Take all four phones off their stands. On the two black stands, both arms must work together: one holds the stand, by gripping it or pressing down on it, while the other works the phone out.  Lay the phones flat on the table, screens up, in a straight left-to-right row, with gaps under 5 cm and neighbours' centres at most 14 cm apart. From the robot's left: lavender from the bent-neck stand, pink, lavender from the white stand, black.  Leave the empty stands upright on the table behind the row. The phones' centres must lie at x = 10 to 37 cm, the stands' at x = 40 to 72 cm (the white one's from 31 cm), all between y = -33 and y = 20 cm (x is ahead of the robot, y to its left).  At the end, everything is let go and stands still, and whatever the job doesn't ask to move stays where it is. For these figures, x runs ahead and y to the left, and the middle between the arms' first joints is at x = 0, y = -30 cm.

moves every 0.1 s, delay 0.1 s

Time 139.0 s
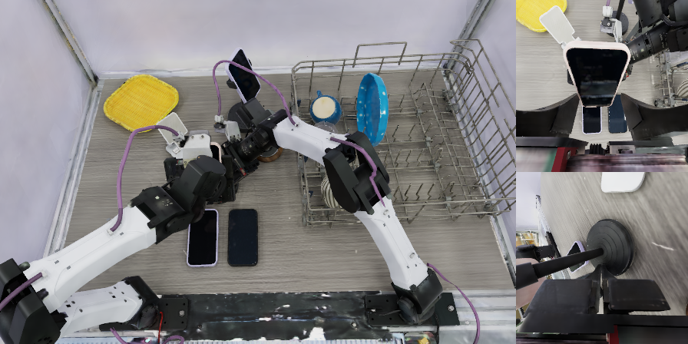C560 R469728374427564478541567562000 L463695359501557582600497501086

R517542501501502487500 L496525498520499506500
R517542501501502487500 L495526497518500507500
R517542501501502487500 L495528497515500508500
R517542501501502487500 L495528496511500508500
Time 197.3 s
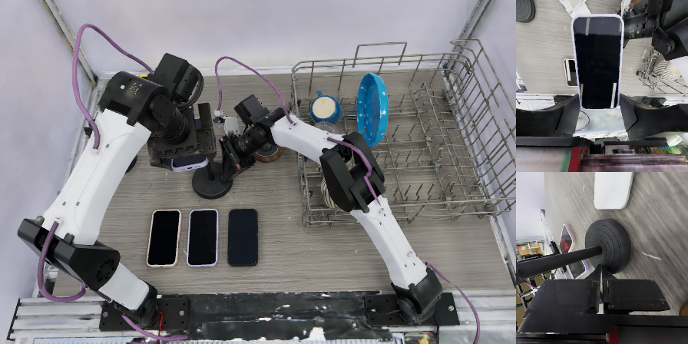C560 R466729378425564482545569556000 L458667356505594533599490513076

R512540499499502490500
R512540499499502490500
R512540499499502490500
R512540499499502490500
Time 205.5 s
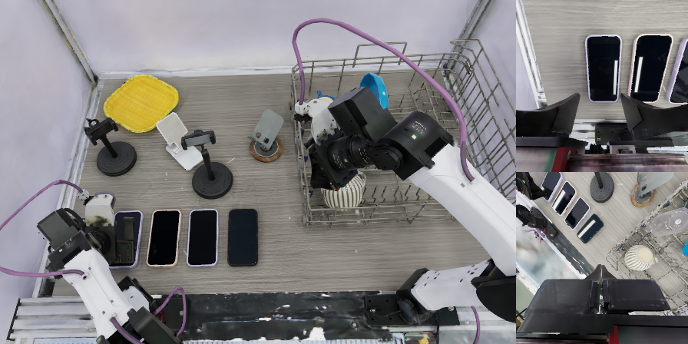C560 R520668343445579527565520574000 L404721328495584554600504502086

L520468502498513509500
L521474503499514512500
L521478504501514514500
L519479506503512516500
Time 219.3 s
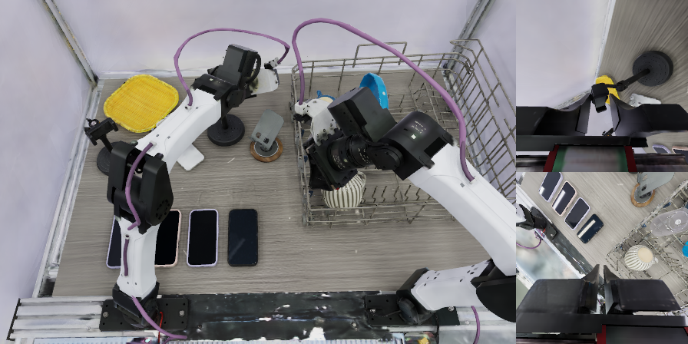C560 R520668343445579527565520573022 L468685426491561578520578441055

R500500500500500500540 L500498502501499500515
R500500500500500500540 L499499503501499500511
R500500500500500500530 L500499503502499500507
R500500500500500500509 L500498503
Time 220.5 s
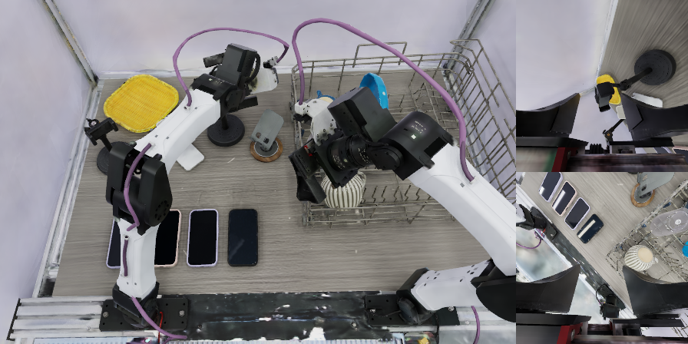C560 R520668343445579527565520573086 L467683425490560579520579443086

L507476466501504499500
L509478470500504499500
L507488474498502500500
L503502479495501502500
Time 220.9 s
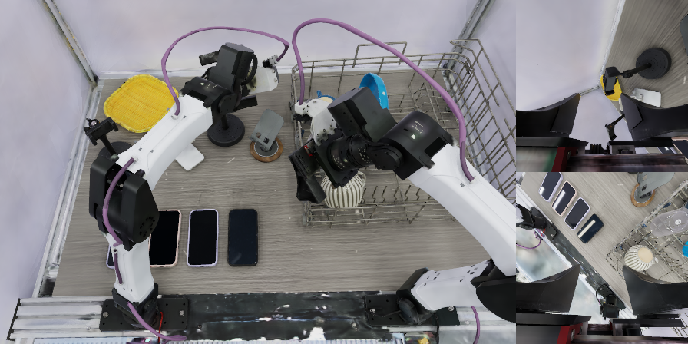C560 R520668343445579527565520573086 L468671418494555583520582447086

L501507484494500503500
L502507487494500503500
L502503489495501502500
L503498490496501501500
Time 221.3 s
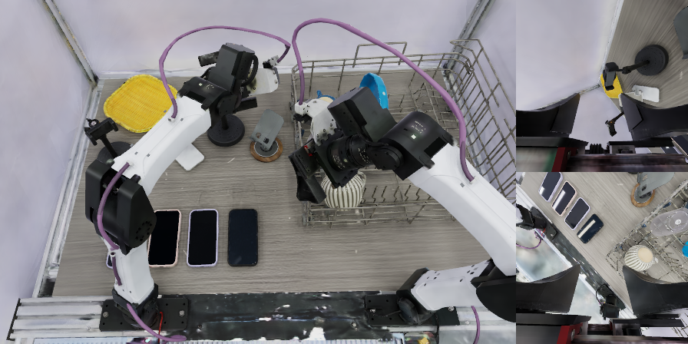C560 R520668343445579527565520573086 L468670415493557582519581445086

L504493492
L505489493
L505489493
L505495493
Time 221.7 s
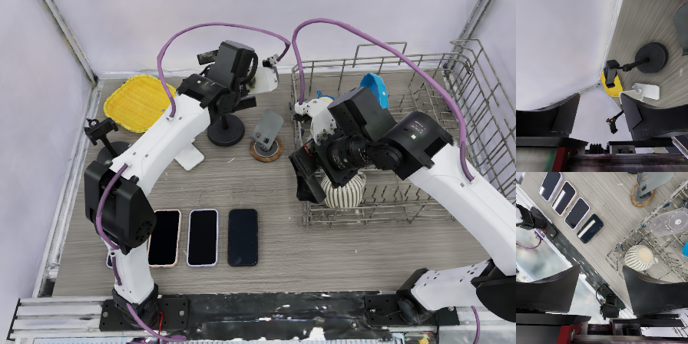C560 R520668343445579527565520573086 L467668414493557582519581445086

L505500493497501501500
L505504493497501501500
L506504494497501501500
L506503495
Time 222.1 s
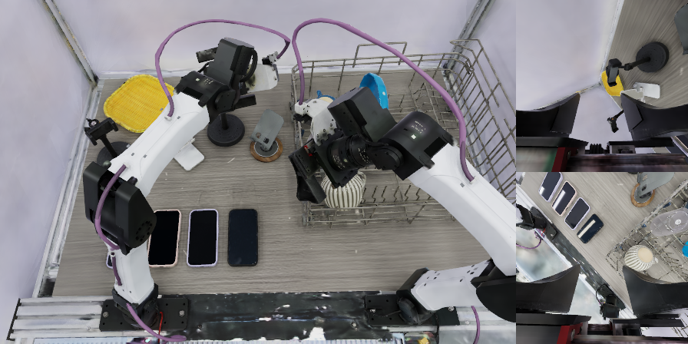C560 R520668343445579527565520573086 L467666414493557582519581445086

L506503495
L505503496
L503504498
L501505499
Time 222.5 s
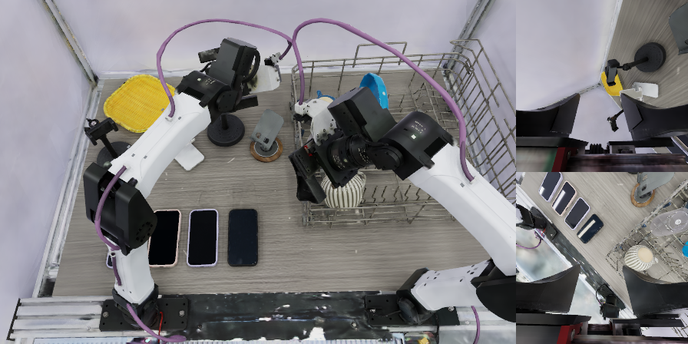C560 R520668343445579527565520573086 L469666412494558581518581444086

L500504501
L501503501
L501503501
L501503502
L501503502
L501503501
L501503501
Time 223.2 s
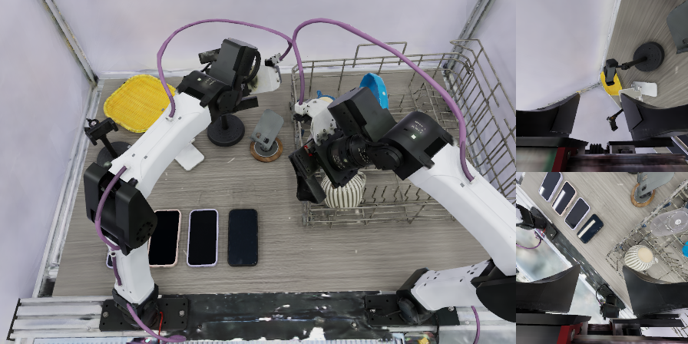C560 R520668343445579527565520573086 L469666412494559581518580443086

hold
hold
hold
hold
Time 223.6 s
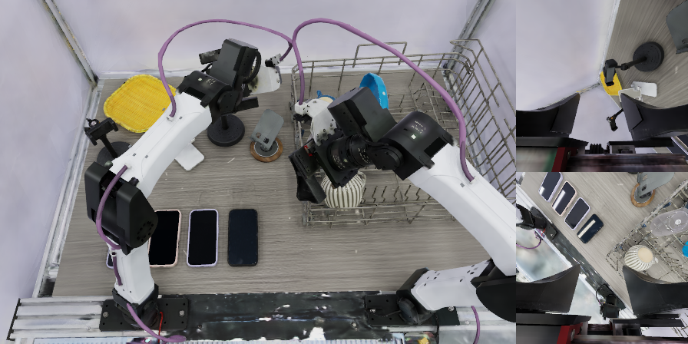C560 R520668343445579527565520573086 L469667412493559580518580443086

hold
hold
hold
hold
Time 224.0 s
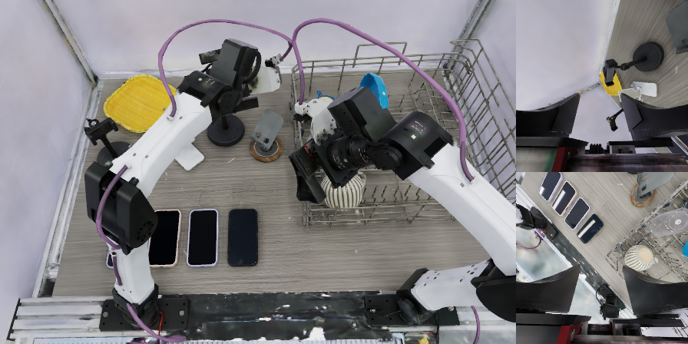C560 R520668343445579527565520573086 L469667412493559580518580443086

hold
hold
hold
hold
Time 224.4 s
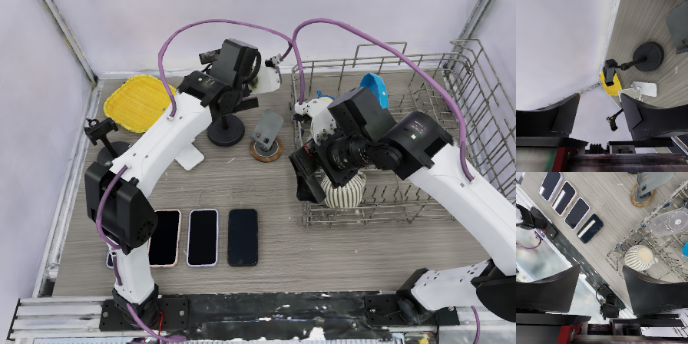C560 R520668343445579527565520573086 L469667412493559580518580443086

done
